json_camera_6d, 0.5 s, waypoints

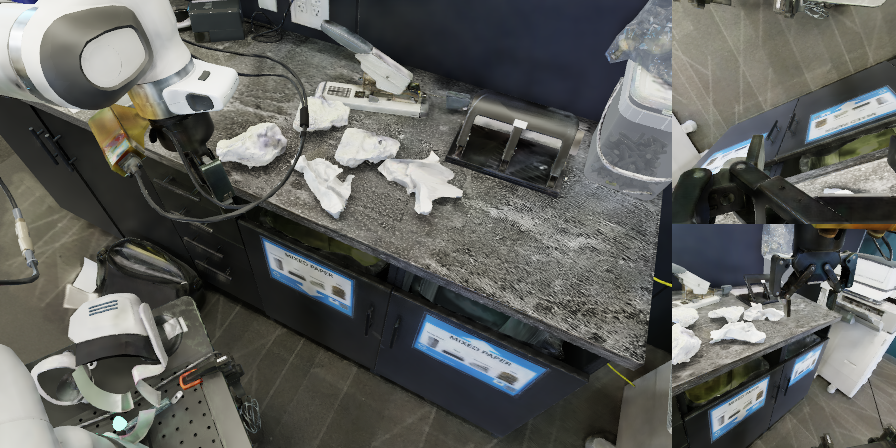R -182 -40 668, 16 69 71, -56 -53 64, 88. Camera 758, 0 -59 -81
{"arm": {"position": [-0.182, -0.040, 0.668], "rotation": [-0.812, 0.501, -0.300, -0.561, -0.529, 0.637], "gripper": 0.088}}

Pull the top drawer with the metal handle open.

{"arm": {"position": [-0.163, -0.079, 0.698], "rotation": [-0.591, 0.741, -0.319, -0.629, -0.176, 0.757], "gripper": 0.083}}
